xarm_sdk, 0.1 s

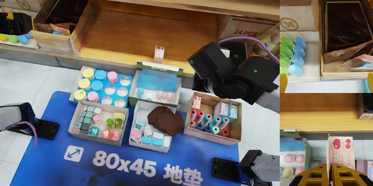R 232 -201 210, 62 2 -78, 2 -100 -1, 2. L 272 445 298, 82 0 -57, 0 -100 0, 93. Camera -125 -59 703, 46 10 -88, 21 -98 0
right.set_servo_cartesian([231.8, -201.0, 210.0, -179.5, -38.7, 1.1])
right.set_gripper_position(20)
left.set_servo_cartesian([272.3, 445.0, 298.1, 179.9, -54.9, 0.3])
left.set_gripper_position(850)

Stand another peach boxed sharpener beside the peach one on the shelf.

right.set_servo_cartesian([246.6, -188.7, 213.9, -181.5, -38.7, 3.3])
right.set_gripper_position(0)
left.set_servo_cartesian([272.4, 445.0, 298.4, 179.9, -55.0, 0.3])
